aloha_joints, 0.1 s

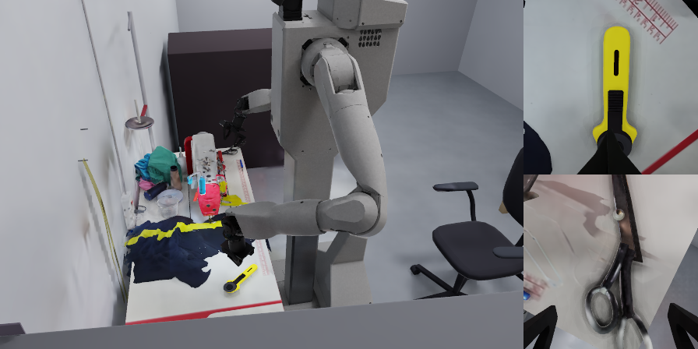R joints 38 -30 -28 89 6 -18 52, 260 -583 72, 42 21 -88, 46 -89 1, 89. L joints -5 57 -36 -105 -49 -15 66, 325 315 84, -6 -6 -100, -65 76 -1, 0. Torso joints -100. Base. Camera 423 1340 1170, -14 -81 -56, -99 17 0
[-0.089, 0.991, -0.621, -1.833, -0.847, -0.265, 1.160, 0.00, 0.664, -0.531, -0.486, 1.558, 0.096, -0.313, 0.901, 0.99, -0.100, 0.000, 0.000, 0.000]

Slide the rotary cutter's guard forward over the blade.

[-0.089, 0.984, -0.626, -1.816, -0.857, -0.269, 1.151, 0.00, 0.656, -0.531, -0.477, 1.538, 0.099, -0.305, 0.901, 0.99, -0.100, 0.000, 0.000, 0.000]
